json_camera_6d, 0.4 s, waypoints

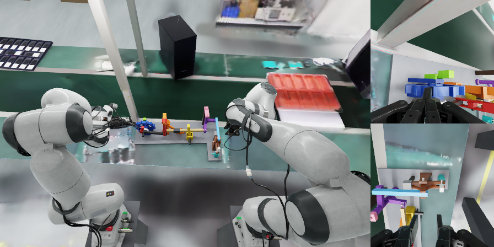R 215 36 1049, -27 49 83, 4 87 -49, 32. L -311 3 1232, 64 6 77, 73 -37 -58, 0. Camera 1185, 2 -53 -85
{"right": {"position": [0.215, 0.036, 1.049], "rotation": [0.962, 0.101, 0.254, 0.039, 0.869, -0.494], "gripper": 0.032}, "left": {"position": [-0.311, 0.003, 1.232], "rotation": [-0.248, -0.928, 0.277, 0.730, -0.367, -0.576], "gripper": 0.000}}

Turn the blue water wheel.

{"right": {"position": [0.215, 0.037, 1.049], "rotation": [0.962, 0.101, 0.254, 0.039, 0.868, -0.494], "gripper": 0.032}, "left": {"position": [-0.283, -0.009, 1.215], "rotation": [-0.210, -0.947, 0.244, 0.842, -0.302, -0.447], "gripper": 0.000}}
